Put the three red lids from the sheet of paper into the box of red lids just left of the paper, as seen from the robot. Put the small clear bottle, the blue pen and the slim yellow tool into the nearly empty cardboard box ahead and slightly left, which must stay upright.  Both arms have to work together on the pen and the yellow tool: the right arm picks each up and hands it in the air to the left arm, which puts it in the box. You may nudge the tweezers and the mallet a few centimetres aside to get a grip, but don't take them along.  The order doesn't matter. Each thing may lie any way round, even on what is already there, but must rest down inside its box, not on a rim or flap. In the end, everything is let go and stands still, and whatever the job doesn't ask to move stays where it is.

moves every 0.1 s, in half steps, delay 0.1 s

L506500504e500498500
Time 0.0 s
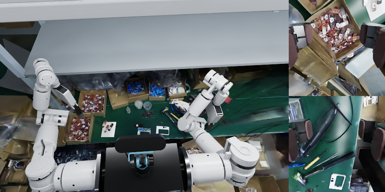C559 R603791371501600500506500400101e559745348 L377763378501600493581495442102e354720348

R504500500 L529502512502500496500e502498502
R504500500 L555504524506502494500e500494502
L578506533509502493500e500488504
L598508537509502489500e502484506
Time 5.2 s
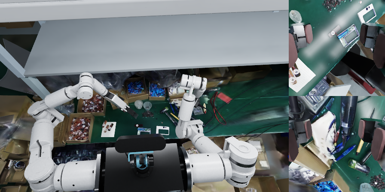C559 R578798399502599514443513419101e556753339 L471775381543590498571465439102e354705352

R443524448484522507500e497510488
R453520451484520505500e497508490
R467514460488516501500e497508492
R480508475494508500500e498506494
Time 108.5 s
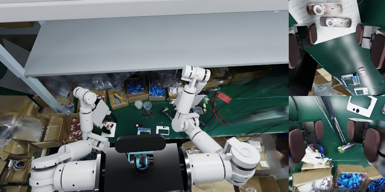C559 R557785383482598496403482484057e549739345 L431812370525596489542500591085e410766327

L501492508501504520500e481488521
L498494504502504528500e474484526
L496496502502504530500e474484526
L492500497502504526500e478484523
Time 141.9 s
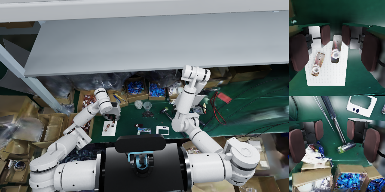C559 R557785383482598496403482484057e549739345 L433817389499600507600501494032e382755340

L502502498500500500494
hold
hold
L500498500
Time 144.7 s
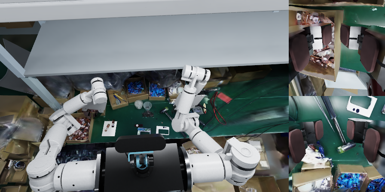C559 R557785383482598496403482484057e549739345 L393794382465594496593535503026e369728352

L380494460501484522500e423462483
L445496482499494510500e465482490
L488500497
L500500502
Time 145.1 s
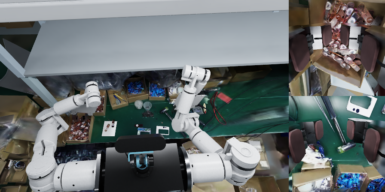C559 R557785383482598496403482484057e549739345 L374793376454589492588546512026e356722350

hold
hold
hold
L502500500500502498500e498500500
L508500501496510498500e502502500
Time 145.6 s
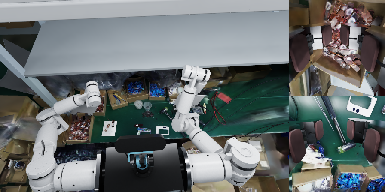C559 R557785383482598496403482484057e549739345 L374793376454589492588546512026e356722350

L514502501490522497500e512504505
L520502503486530497500e516506505
L526502504484536497500e522508507
L530504502480544495500e522510505
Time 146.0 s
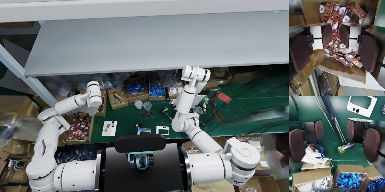C559 R557785383482598496403482484057e549739345 L378793377455589493589544491026e359722351

L534504502478548495500e524510506
L536502502478550495500e528510508
L536502502478552495500e528510506
L536504502478550495500e528510506
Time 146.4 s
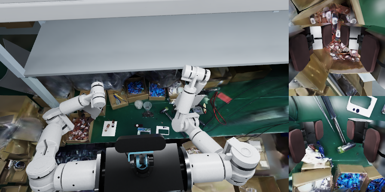C559 R557785383482598496403482484057e549739345 L385793377456590495579536451026e364724352

L534502502480548495500e528510506
L532502500482546497500e526508506
L530502500484540497500e524506506
L524500500486532497500e520506503
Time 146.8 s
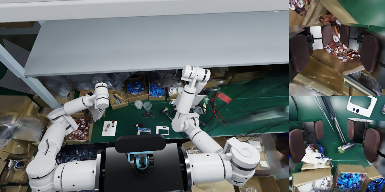C559 R557785383482598496403482484057e549739345 L392794378457590497557524421026e370726353

L516500499490524497500e514504503
L510500501494514500500e508502501
Le504500500
hold
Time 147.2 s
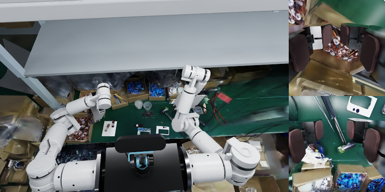C559 R557785383482598496403482484057e549739345 L395794378458591498544518412026e372727354

hold
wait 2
L508506501498504498500e506506498
L532522504494514498500e526522498
L560542508490526497500e552540495
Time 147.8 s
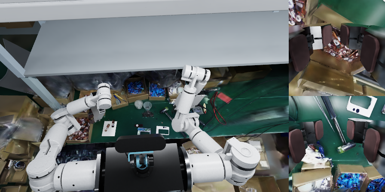C559 R557785383482598496403482484057e549739345 L397795378458591498541517410026e375729354

L580554505488536495500e573554489
L592558500486540495500e583560481
L595556494486540497500e588556478
L587548492486536497500e580548475
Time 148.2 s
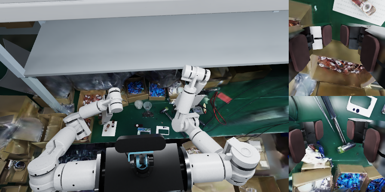C559 R557785383482598496403482484057e549739345 L413806380460592501515508401026e389739351

L571536491490530497500e564536478
L545522491494518498500e539522485
L518508495498506498500e516508493
L504502498
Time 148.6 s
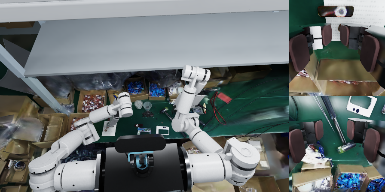C559 R557785383482598496403482484057e549739345 L426812379462593503496501400026e400746347

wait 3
L500504500
L500506498
L500508498
L500508498e515518487
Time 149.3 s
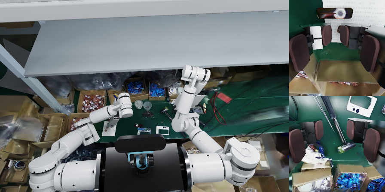C559 R557785383482598496403482484057e549739345 L426813378463593503496501400026e401747347

L500506498e519520485
L506506496
L504504500
L502502498500494500500
